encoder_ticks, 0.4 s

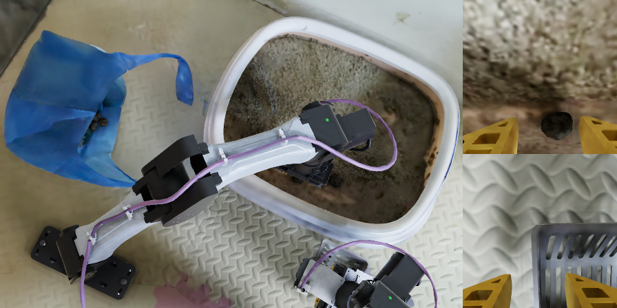R joints -17 64 27 -52 -22 -107, 151 -213 27, 12 36 -93, 99 -4 11, 34. L joints -42 137 118 -74 0 -43, 334 -77 35, -4 3 -100, 1 -100 -3, 39. Camera 39 -65 1136, 24 11 -97, 41 -91 0
1849,2782,2357,1451,1797,836,34,1566,3604,3391,1209,2049,1555,39

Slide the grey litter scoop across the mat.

1849,2782,2357,1451,1797,836,34,1557,3613,3372,1229,2077,1559,40
